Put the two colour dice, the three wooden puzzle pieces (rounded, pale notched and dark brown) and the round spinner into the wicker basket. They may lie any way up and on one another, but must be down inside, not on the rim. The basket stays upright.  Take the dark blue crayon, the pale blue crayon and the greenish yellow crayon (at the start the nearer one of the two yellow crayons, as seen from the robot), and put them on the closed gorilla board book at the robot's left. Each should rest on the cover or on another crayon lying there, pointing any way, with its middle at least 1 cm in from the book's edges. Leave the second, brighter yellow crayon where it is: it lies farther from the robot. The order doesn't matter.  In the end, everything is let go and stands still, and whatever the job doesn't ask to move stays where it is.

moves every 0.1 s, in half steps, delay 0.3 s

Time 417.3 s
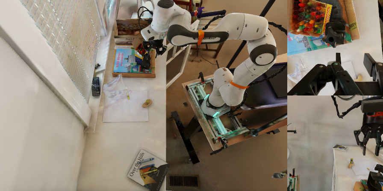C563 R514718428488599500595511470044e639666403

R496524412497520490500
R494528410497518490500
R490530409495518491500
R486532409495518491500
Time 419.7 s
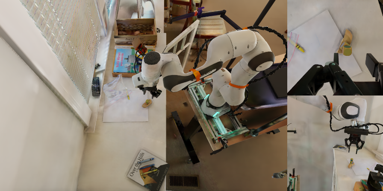C563 R509742373499600501588501452050e628665395

R489506493498510498500
R489506493498508498500
R489504495496506498500
R490502497
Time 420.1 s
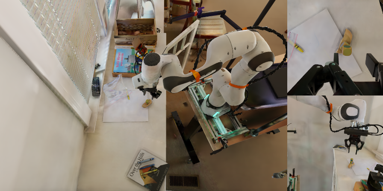C563 R509743372499600501587501451050e628665394

R492498499
R492496503
R496496502
R498496502
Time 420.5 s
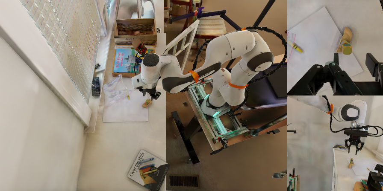C563 R509744371500600500586500449050e627665394

hold
hold
R504500502
R504500502
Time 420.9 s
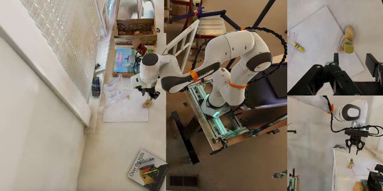C563 R508744371500600499586500448050e626665394

R504500502
R504500502
R504500502
R504500502
R504500502
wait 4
R500522500500496500491
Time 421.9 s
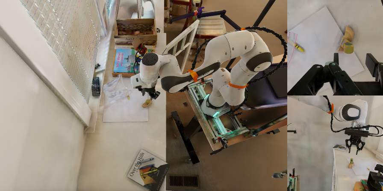C563 R508744371500600499586500448050e626665394

R500542500500494500491
R500552498500494500494
R498558498
R496554496
R494546497
R494538497
